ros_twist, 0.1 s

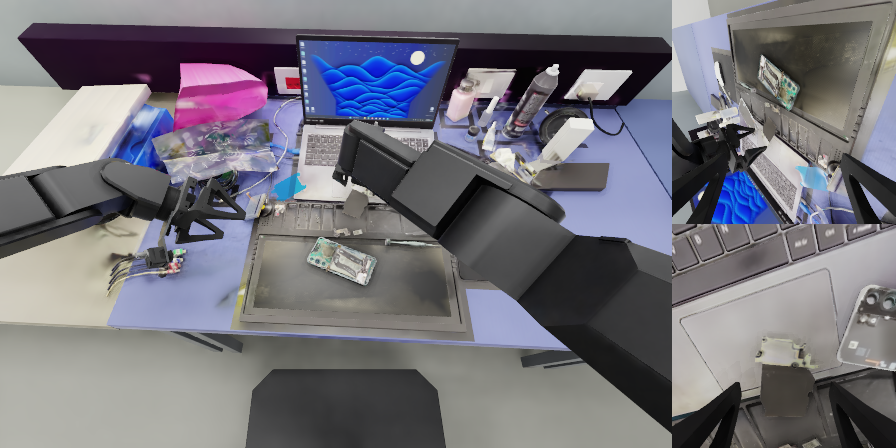R 651 -29 50, 13 -2 -99, -36 -93 -3, 68. L 484 220 159, 0 -76 -65, 0 65 -76, 89. Base. Camera 218 27 617, 50 0 -86, 0 -100 0

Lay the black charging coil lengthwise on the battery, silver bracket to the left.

right_twist: {linear: {x: -0.005, y: 0.007, z: -0.008}, angular: {x: 0.00, y: 0.00, z: 0.00}}
right_gripper: {position: 0.070}
left_twist: {linear: {x: 0.000, y: 0.000, z: 0.000}, angular: {x: 0.00, y: 0.00, z: 0.00}}
left_gripper: {position: 0.090}
cmd_vel: {linear: {x: 0.000, y: 0.000}, angular: {z: 0.00}}
